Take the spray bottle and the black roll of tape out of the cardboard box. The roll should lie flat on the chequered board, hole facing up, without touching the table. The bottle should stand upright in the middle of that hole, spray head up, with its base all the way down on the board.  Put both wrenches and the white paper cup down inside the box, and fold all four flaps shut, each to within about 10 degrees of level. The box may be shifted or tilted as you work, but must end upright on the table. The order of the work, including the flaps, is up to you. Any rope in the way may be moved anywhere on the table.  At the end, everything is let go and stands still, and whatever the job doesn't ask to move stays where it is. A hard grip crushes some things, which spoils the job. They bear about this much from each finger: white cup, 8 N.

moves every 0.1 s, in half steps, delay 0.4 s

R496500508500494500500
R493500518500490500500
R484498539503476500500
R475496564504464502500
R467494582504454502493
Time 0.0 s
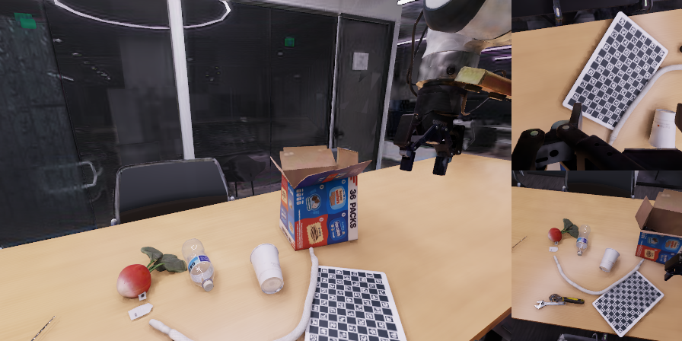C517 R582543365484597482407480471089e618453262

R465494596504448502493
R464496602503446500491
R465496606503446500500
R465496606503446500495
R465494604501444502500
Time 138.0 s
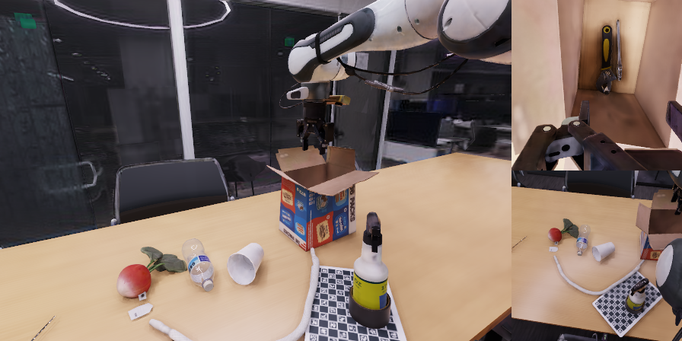C517 R548552455504600504555502416076e587480339

R500596497501508502500
R501592494501508502500
R504592495501506502500
R504594495501506502500
R504580495503506500500
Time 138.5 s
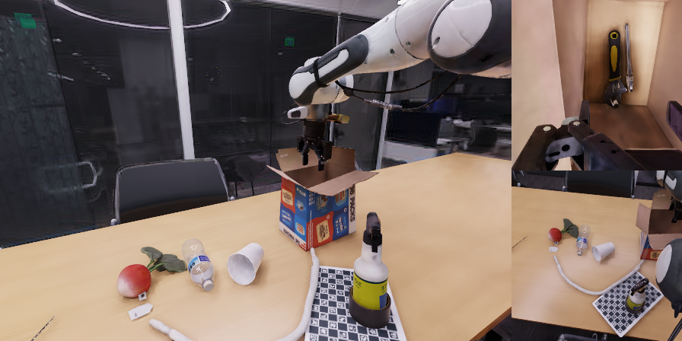C517 R549567458503600506552503415076e587484342

R502582496503506500500
R501586494503506500500
R499570496503506500500
R499568498503506500500
R499562498503506500500
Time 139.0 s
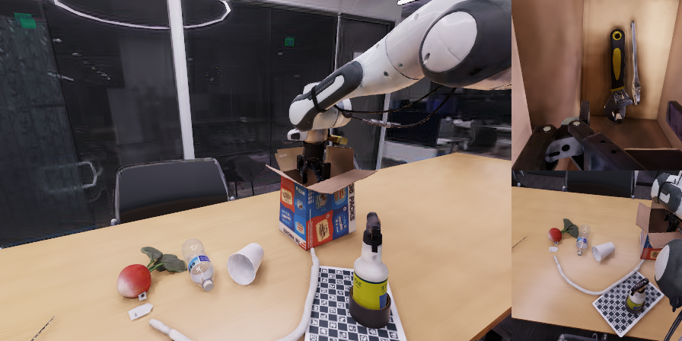C517 R549583458503600505552503414076e586487345

R498556501503506500500
R500544500503506500500
R500538500503506500500
R502532499503506500500
R502528499503506500500
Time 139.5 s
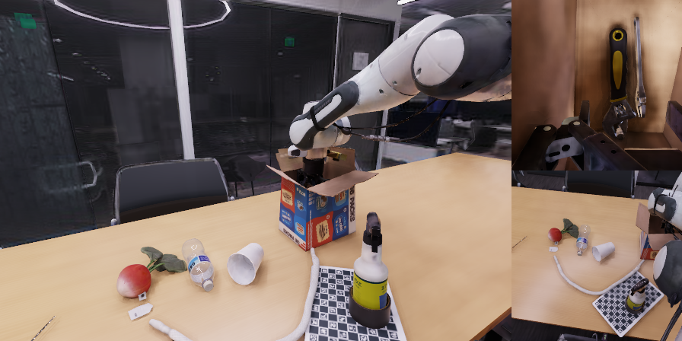C517 R549598457502600505551503414075e586492347

R500526497
R500524497
R500518497
R500518497
R500518497
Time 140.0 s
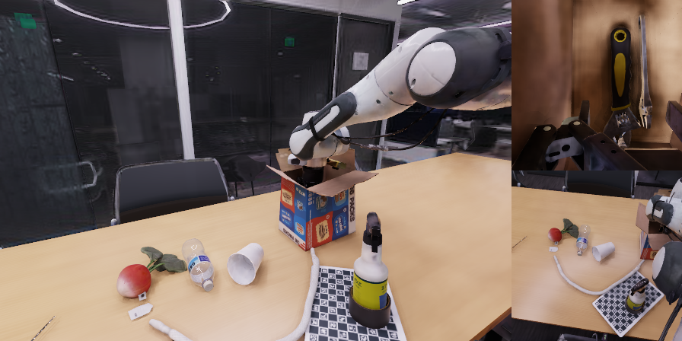C517 R549605457502600505551503414075e585495349

R500514497
R502510496
R502508496
R503504498502504499513
R503504498502504499513
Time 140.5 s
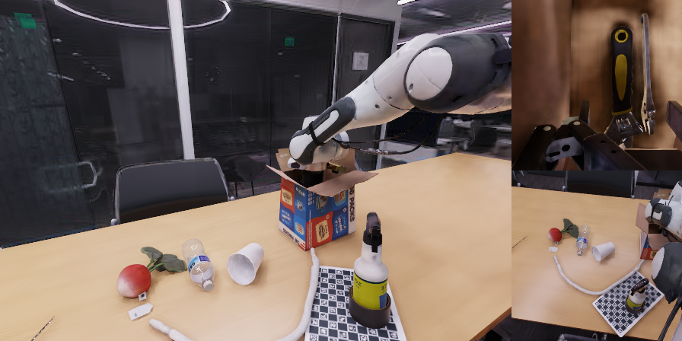C517 R549608457502600505551503414075e585496349

R502504499503504498511
R500500500
hold
hold
R500498497
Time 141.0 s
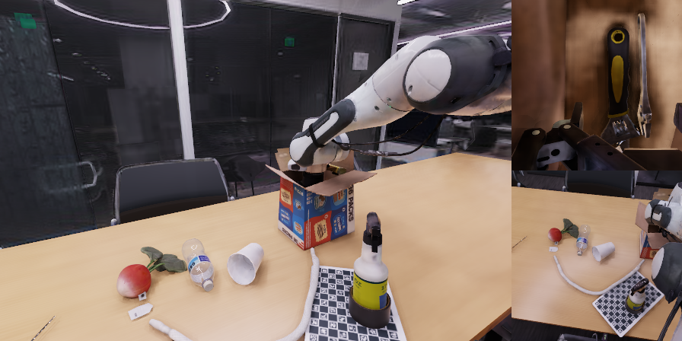C517 R549609457502600505550503414088e585497350

R499496496
R499496496
R499496496
R501496494
R502496496
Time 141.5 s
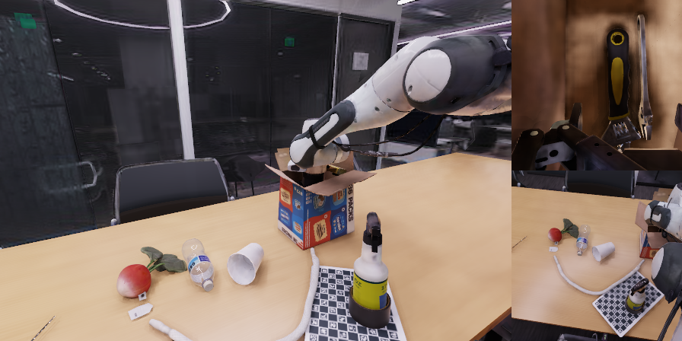C517 R549610457502600506549504413089e585497350

R502496496
R503498498
R503498498
hold
hold
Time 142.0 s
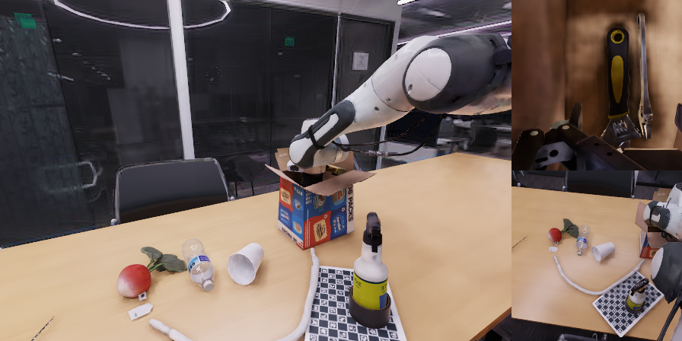C517 R549610457503600507549504413089e585497349

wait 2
R503460500
R501420502
R502378499
R502350493
R501336492
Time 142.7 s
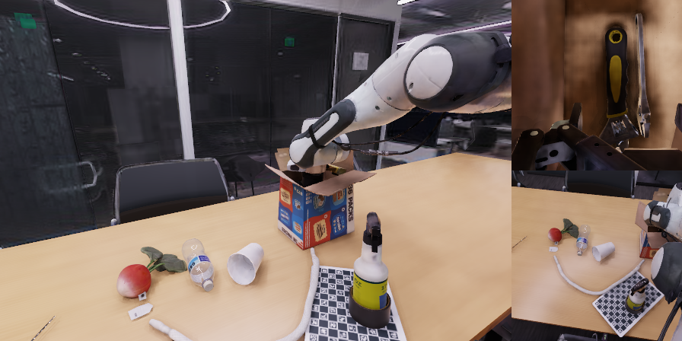C517 R549609457503600507549504413089e585495349

R498336491
R496344491
R491352492495498504500
R480370483495494504500
R468386474495490504500
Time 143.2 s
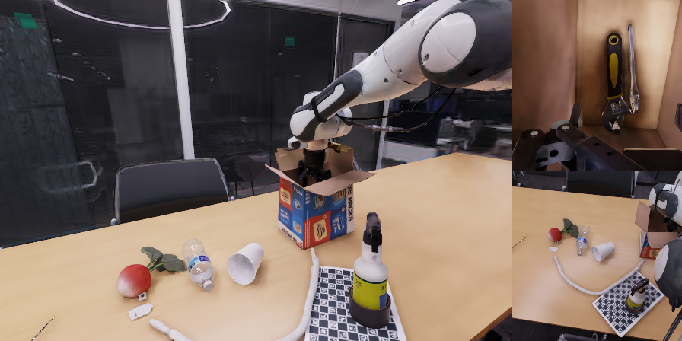C517 R550586458504600508549505413089e586486344

R453416458496484501500
R442438443496480501500
R449462448496482501500
R449482438496478498500
R451494432498476497500
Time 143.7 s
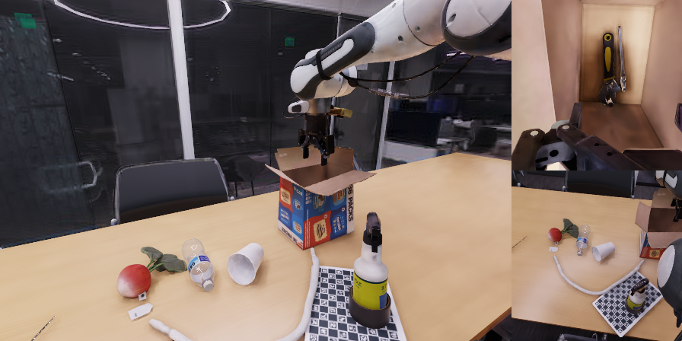C517 R549558455504600509550506413089e588478337

R445498424499474496500
R440500420499472496500
R438502421502472496500
R438504424503472498500
R456504445502478499500
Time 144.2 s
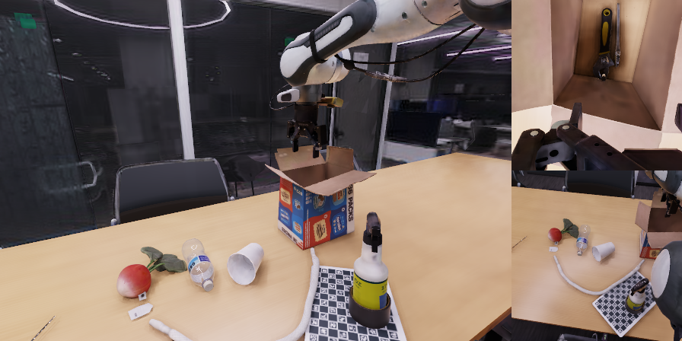C517 R539552445504600508558504419089e586472331

R458508447502478499500
R453514448502476499500
R445518444504474499500
R437528440504472499500
R434534439503472498500
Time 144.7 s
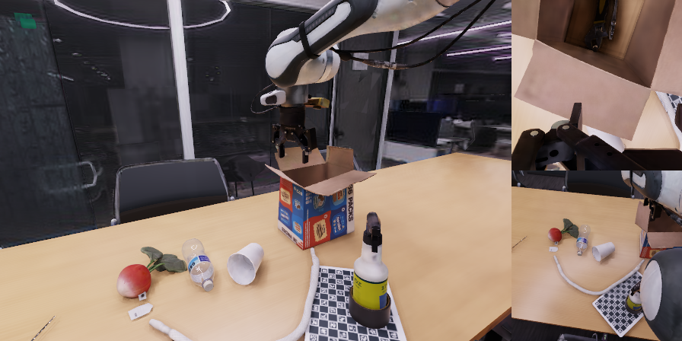C517 R527552431506599509569502428089e585467323

R439534446503474498500
R441542452503474498500
R440548457503474500500
R443552460503476500500
R443558468502476499500
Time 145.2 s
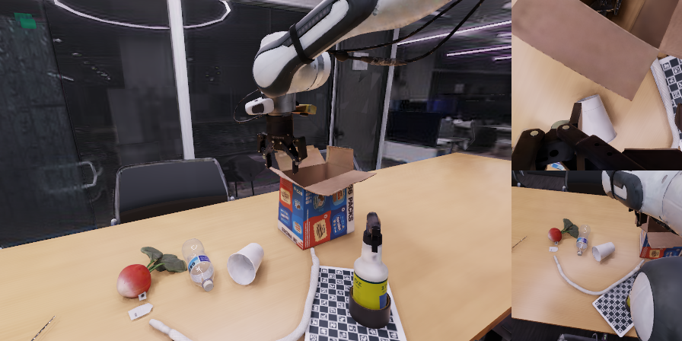C517 R517557419507599510578501438089e583464319

R441566472502478499500
R438574477502478499500
R450558490501482502500
R450564493501484502500
R448568494501484502500
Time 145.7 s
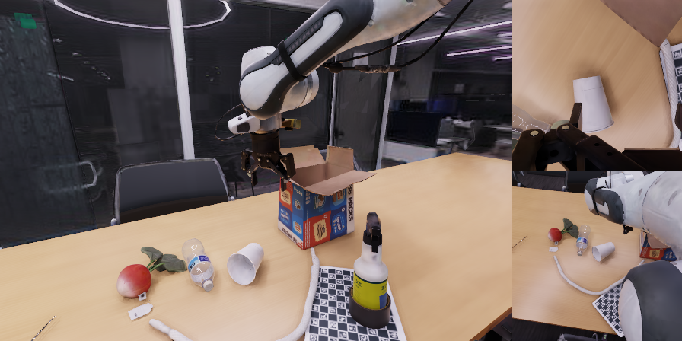C517 R509566410508599513585500448089e581464317

R441578492501482502500
R447564492501486502500
R450572497500488500500
R454578502501488502500
R456584505501490502500
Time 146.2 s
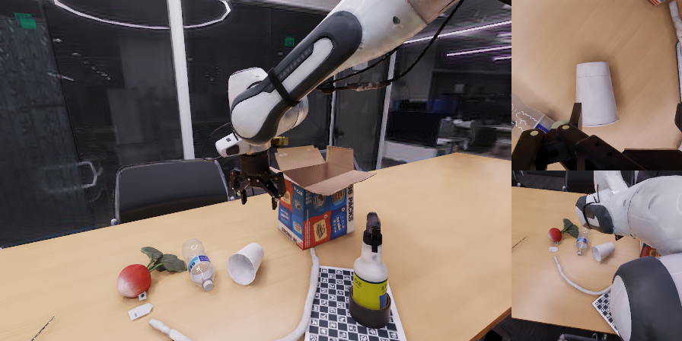C517 R501578404508599515591499458089e577467319

R462568509500494503500
R470564513
R474554519
R476550525
R476546525502498503500
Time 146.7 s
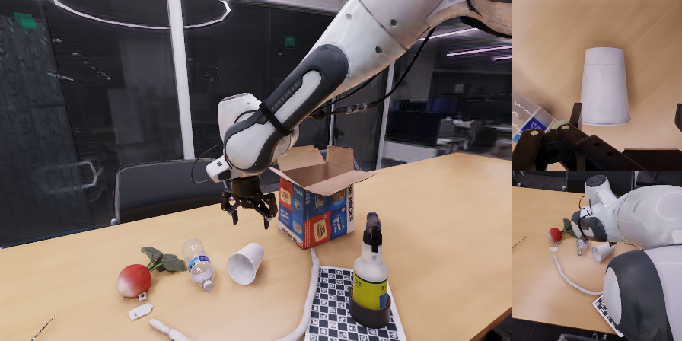C517 R496591401508599515594498466089e572472323

R476540525
R475534524
R474530522
R474528522
R474528522
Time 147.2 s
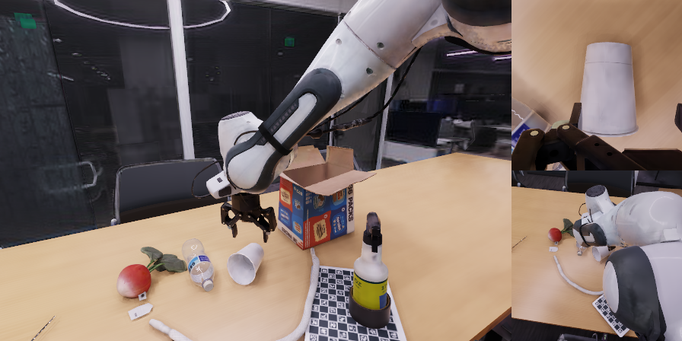C517 R495600401507599515594498467089e570475326

R475530524
R477524522
R477518522
R477514522
R476510521
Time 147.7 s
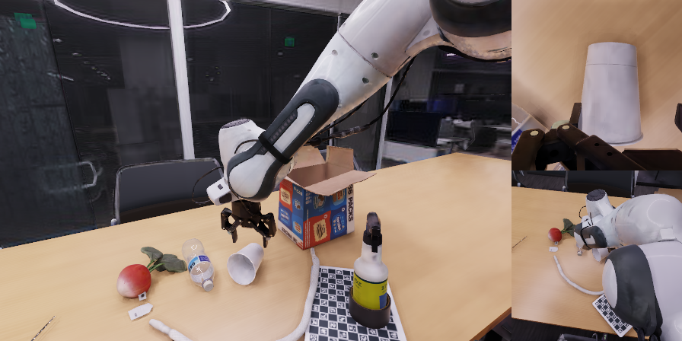C517 R495604401507599515595498468089e569477327

R477510520
R477510520
R480510517
R485508514
R492504509
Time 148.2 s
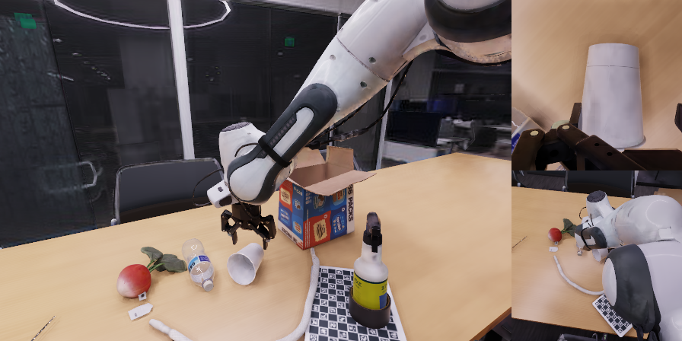C517 R495606401507599515595498468089e568479328

R496500505
hold
R503496498
R504496495
R504498495
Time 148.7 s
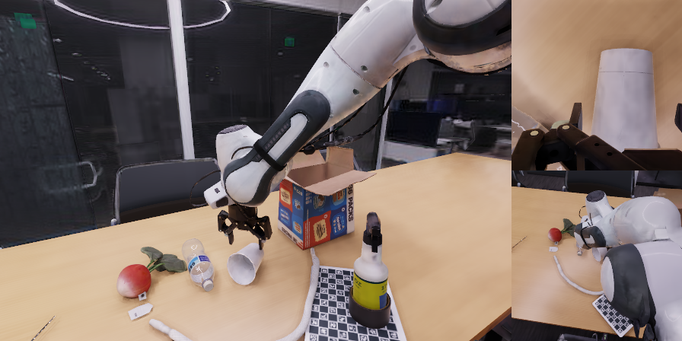C517 R492607404506599516595499467089e567481330

R504498495
R505498496
R505498496
R505498496
R505498496
R505498496
R505498496
R505498496
R505496496
R503496498
R503496498
R502496499
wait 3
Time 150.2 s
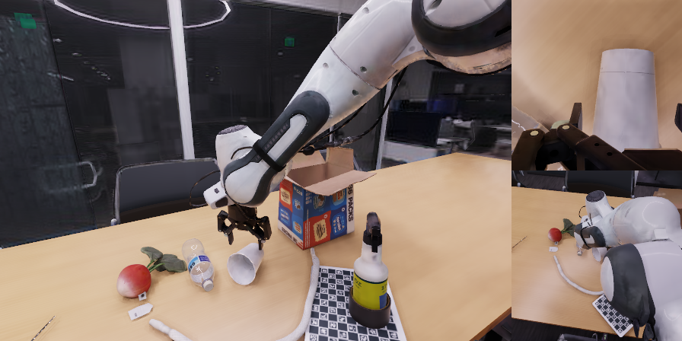C517 R492607404506599516595499467089e567481330

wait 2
R501508502
R504516502
R505532504
R505544506500502500500
R502550509
R494544509
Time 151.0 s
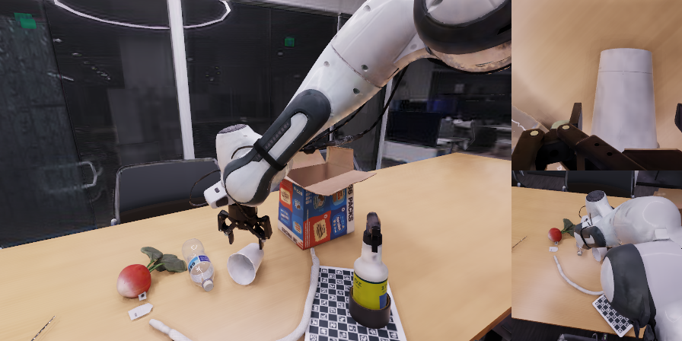C517 R492607404506599516595499467089e567481329

R490542510
R487538510
R487536510
R488536511
R488536511502502503500
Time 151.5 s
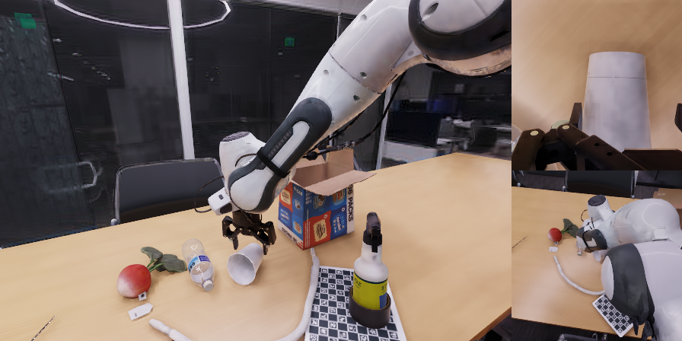C517 R495612404508599515594498466089e566482330

R487534512
R486530511
R483526510
R483522510
R483518510
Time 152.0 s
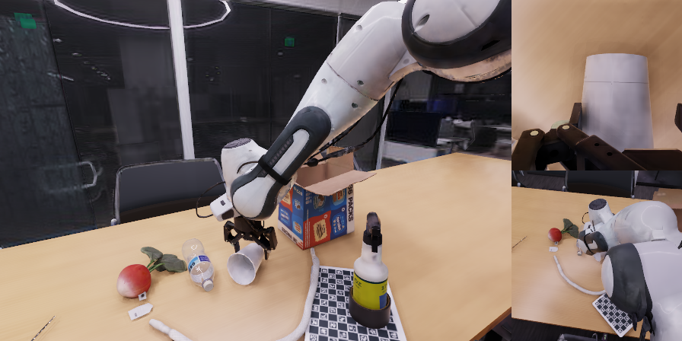C517 R496616404508598515594498466089e566484332

R483518510
R483516510500498503484
R483516510500498503484
R484516512500498503486
R487512510
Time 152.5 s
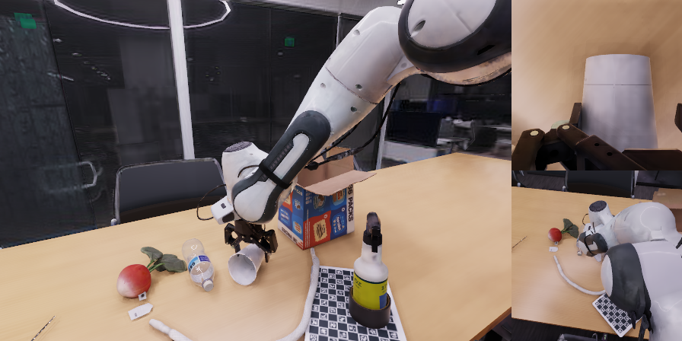C517 R496617404508598515594498465089e565485332

R490508507
R495502504
hold
R500496500
R502496499
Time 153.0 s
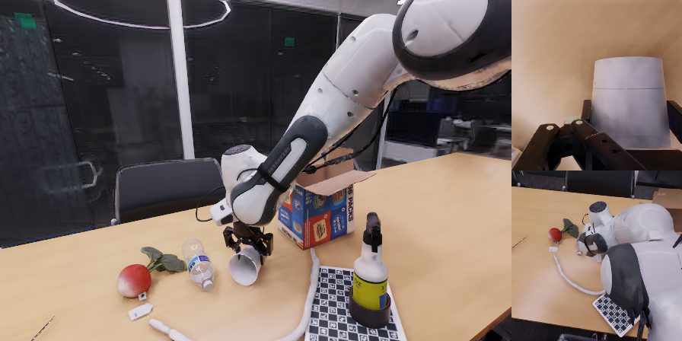C517 R495620405507599515594499465072e565487333

R502496496
R502498496
R504498495
R504498495
R504498495
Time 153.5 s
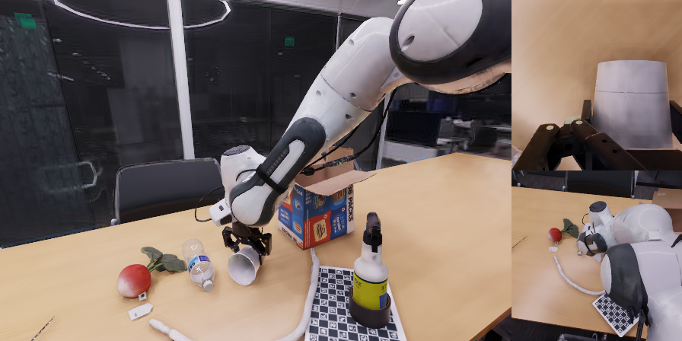C517 R494620406506599516594499466072e564488334

R504498495
R504498495
R504498495
R504498495
R504498495
R504498495
R502498496
R503496498
R502496499
R502496499
R502496499
R502498499
R502498499
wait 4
R498502494
R496502488
R495502486
R495500486
R494500489
R496502491
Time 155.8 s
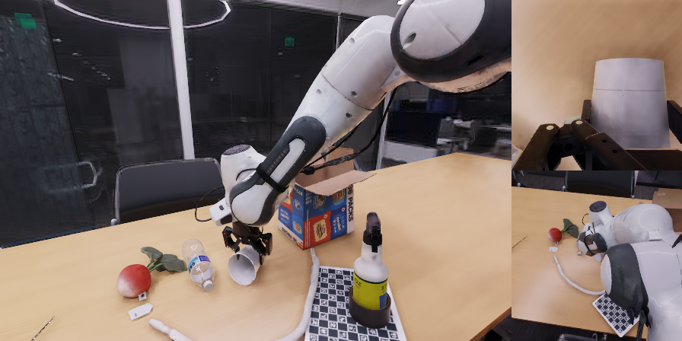C517 R494620405507599515594499466072e564487333

R495502494
R495504496
R496504498
R496504498
R496504498
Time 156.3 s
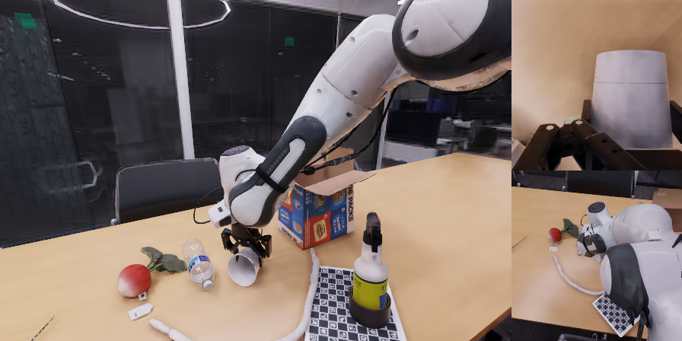C517 R494620403507599514594498467072e564487333

R496504498
R496504498
R497504500
R497504502
R498502504
R499502506
R499502506
R498502504
R500502503
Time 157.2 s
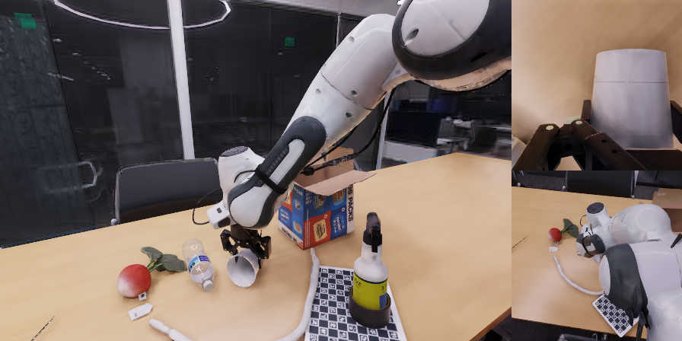C517 R493620402507599514594498466073e564487333

R500500503
hold
hold
R500502503
hold
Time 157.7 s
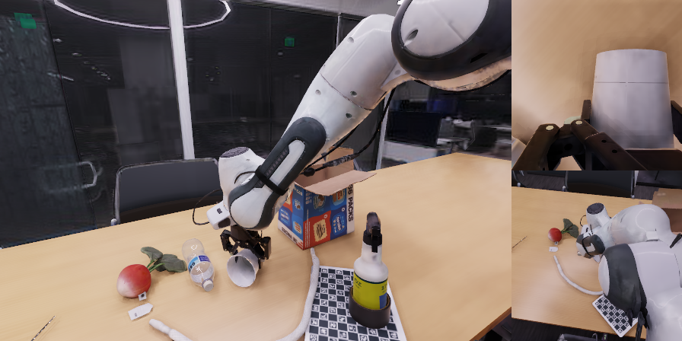C517 R493620402507599515594499466073e564487332

R500504500
R500506500
R500506500
R500504500
R500504500
R500504500
R500504500
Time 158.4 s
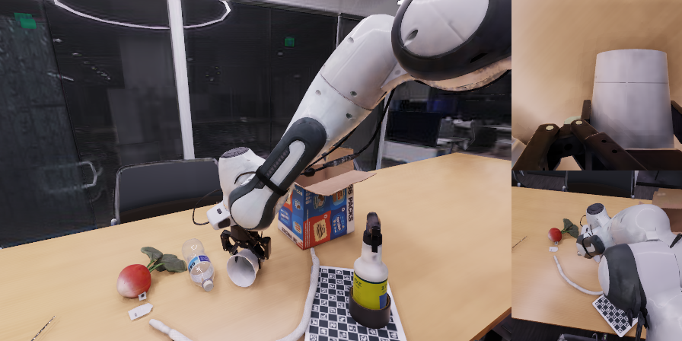C517 R493621402507599515594499466073e564487332

R500504500
R500504500
R498504501
R498504501
R498504501
R498504501
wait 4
R497504500
R497504500
R496506498
R496506498
R496506498
R496506498
R496504498
R496504498
R496504498
R496502498
R496502498
hold
R496490498
R499478498
R499444498
R500412500
R503372500
R512344496
R517370490
